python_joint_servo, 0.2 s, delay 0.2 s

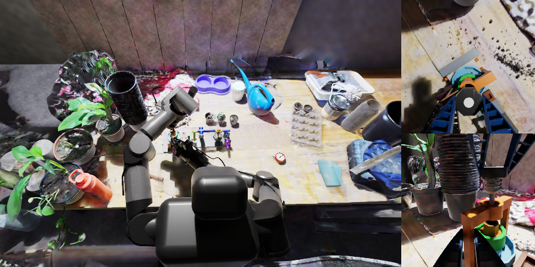R joints -49 -27 68 -90 62 28 19, 477 156 125, 69 73 0, 73 -69 0, 14. L joints -106 35 -72 -52 80 100 -9, 524 156 207, 18 31 -93, 86 -50 -1, 32. Camera -89 27 1154, 51 -2 -86, -3 -100 1
right.servo_j([-0.854, -0.475, 1.194, -1.575, 1.078, 0.481, 0.331])
right.gripper.move(0.014)
left.servo_j([-1.846, 0.605, -1.262, -0.910, 1.389, 1.752, -0.164])
left.gripper.move(0.032)

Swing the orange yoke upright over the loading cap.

right.servo_j([-0.853, -0.476, 1.194, -1.576, 1.079, 0.481, 0.331])
right.gripper.move(0.000)
left.servo_j([-1.869, 0.623, -1.357, -0.939, 1.466, 1.697, -0.181])
left.gripper.move(0.000)
